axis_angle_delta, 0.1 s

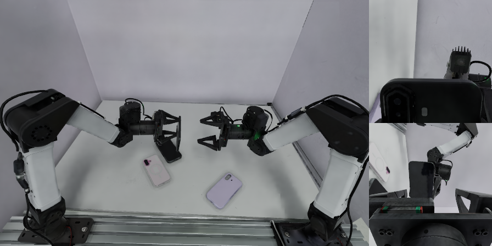R 278 -57 206, -2 100 0, 1 1 100, 98. L 333 44 176, 21 -97 -15, 8 -14 99, 71. Camera -198 11 652, 76 0 -65, 1 -100 2

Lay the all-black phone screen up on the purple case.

right position: 0.0 0.0 0.0; gripper: 9.9
left position: -0.2 -1.5 3.0; rotation: -0.87 -0.46 -0.15 7.2; gripper: 5.0
